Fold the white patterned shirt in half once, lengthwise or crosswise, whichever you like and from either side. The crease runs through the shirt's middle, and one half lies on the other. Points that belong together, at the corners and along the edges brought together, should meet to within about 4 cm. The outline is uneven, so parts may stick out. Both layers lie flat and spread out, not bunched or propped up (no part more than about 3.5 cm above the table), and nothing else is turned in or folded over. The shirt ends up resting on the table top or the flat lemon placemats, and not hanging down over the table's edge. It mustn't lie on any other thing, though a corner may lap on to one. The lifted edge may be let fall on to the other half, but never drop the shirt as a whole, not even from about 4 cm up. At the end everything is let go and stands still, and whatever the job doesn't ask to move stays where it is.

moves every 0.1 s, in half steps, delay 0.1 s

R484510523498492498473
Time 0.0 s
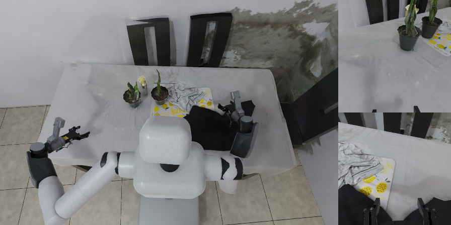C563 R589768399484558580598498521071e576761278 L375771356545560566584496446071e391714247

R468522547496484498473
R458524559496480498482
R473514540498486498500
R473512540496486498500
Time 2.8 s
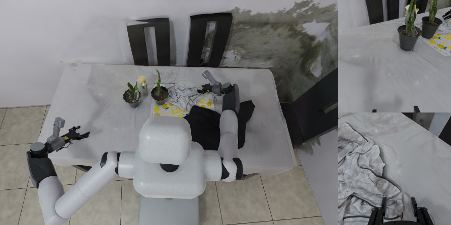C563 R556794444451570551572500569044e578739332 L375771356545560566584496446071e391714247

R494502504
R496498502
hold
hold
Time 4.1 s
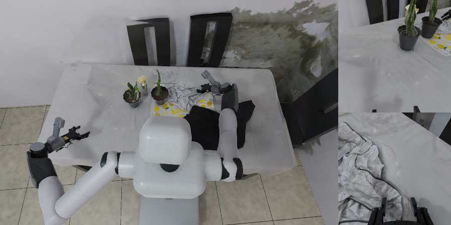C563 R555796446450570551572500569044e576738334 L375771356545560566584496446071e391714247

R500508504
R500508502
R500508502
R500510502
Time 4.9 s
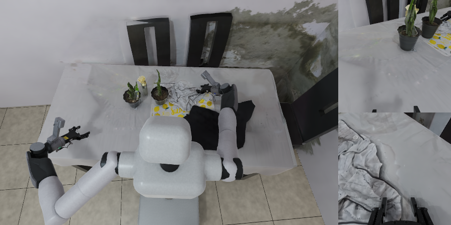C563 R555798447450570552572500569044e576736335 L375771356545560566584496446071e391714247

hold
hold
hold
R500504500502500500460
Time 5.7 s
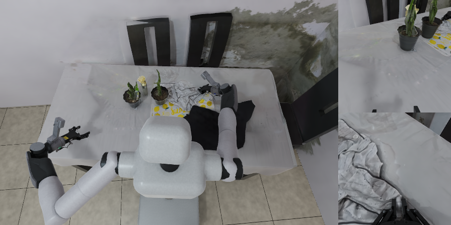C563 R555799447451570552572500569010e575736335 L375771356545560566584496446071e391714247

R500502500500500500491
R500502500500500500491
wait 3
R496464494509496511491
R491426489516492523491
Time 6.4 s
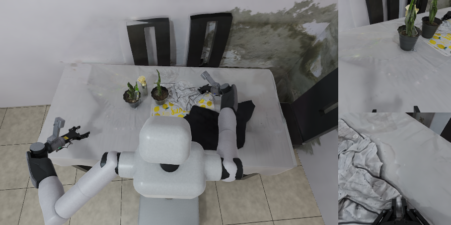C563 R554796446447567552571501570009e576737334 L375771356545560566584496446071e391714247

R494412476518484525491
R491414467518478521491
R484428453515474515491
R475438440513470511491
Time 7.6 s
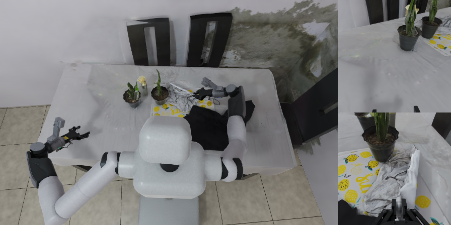C563 R538776417421556525529499596009e590742321 L375771356545560566584496446071e391714247

R482526447497490484492
R478524448497492490492
R473524442497496490492
R483518457498496494492e534490475
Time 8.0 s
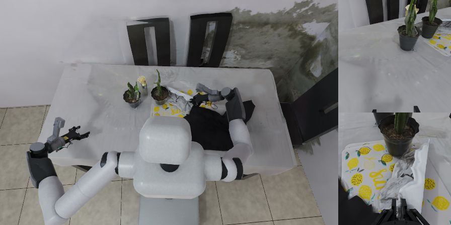C563 R533781406426564519524498597009e595741316 L375771356545560566584496446071e391714247

R492532477498494496492e528478498
R505552490497490490492
R507550508497488492492
R508534525500488494492
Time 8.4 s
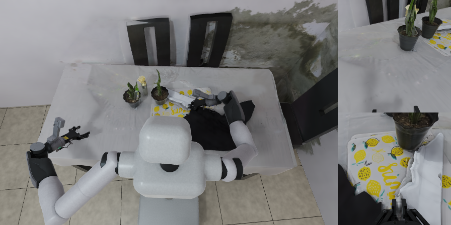C563 R533790403427567513517499598009e597739317 L375771356545560566584496446071e391714247

R508520529500492496492e489472545
R508510525500494498492e495468540
R514508525500494496492
R512506523500494498492
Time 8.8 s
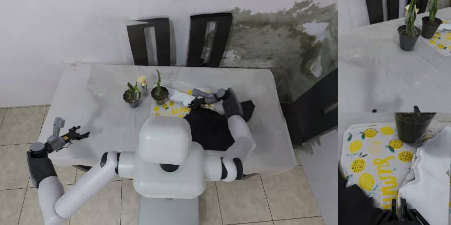C563 R535794408428569509512500599009e594736324 L375771356545560566584496446071e391714247

R503504518
R503502514500498498492e498478522
R505502512e500474522
R509502509500496496492
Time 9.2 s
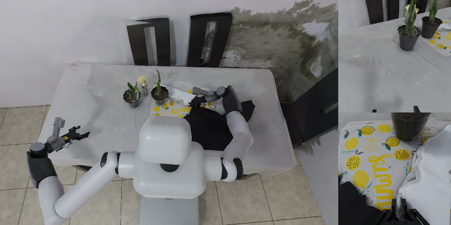C563 R535795411428569507510500600009e592733329 L375771356545560566584496446071e391714247

R509500509
R503500510
R503502510
R502500506e505488508
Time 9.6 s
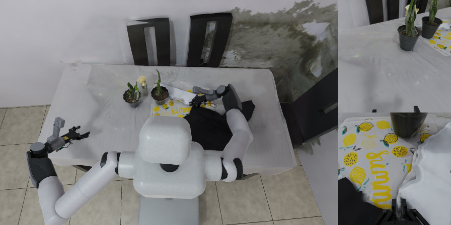C563 R536796412429570506509500600009e591731331 L375771356545560566584496446071e391714247

R500498504e508488503
R506498502
R504498502
R502496502
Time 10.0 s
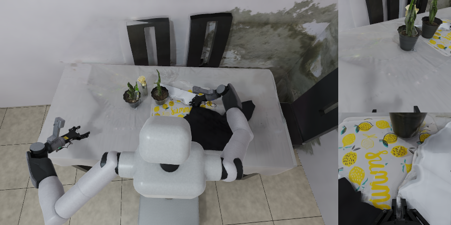C563 R536796413429570506509500600009e591729332 L375771356545560566584496446071e391714247

hold
hold
hold
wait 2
R500500500500502500535
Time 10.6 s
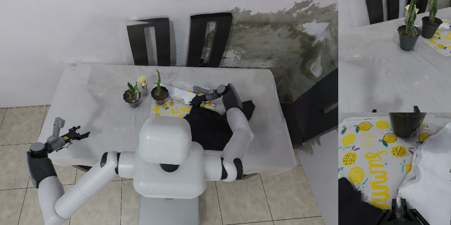C563 R536796413429570506509500600009e591729332 L375771356545560566584496446071e391714247

R500498500500500500535
R510468497500500500529
R520436496500500500510
R548412498
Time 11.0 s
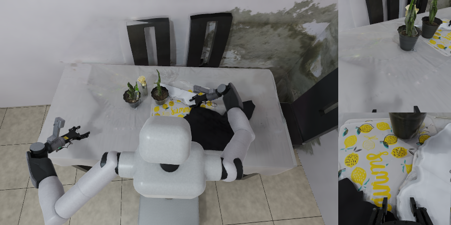C563 R538790412429570506509501600043e595727331 L375771356545560566584496446071e391714247

R570408499e557448486
R584408499e557440486
R590412497
R554446500
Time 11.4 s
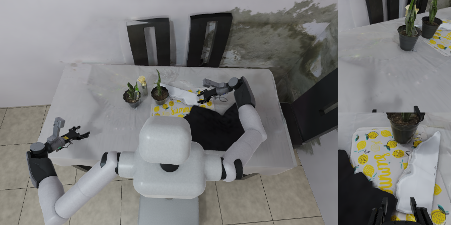C563 R552772411428569506509501600043e603719329 L375771356545560566584496446071e391714247

R526482502
hold
hold
hold
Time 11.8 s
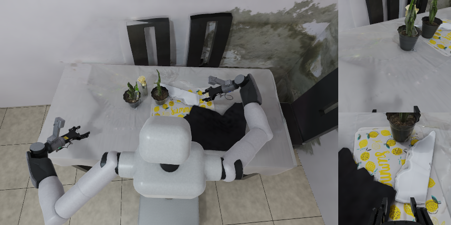C563 R555770411429570507509500600043e606714328 L375771356545560566584496446071e391714247

hold
hold
hold
hold
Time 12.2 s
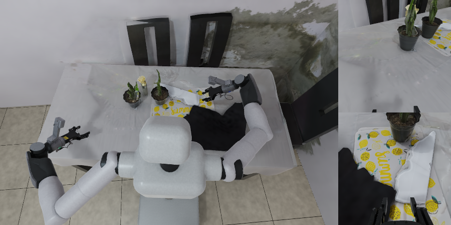C563 R555770411429570507509500600043e606714328 L375771356545560566584496446071e391714247

hold
hold
hold
hold
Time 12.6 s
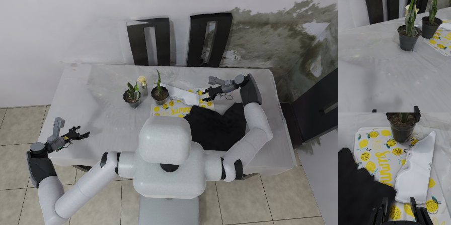C563 R555770411429570507509500600043e606714328 L375771356545560566584496446071e391714247

hold
hold
hold
hold
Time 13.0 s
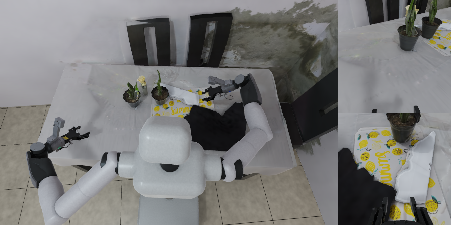C563 R555770411429570507509500600043e606714328 L375771356545560566584496446071e391714247

done
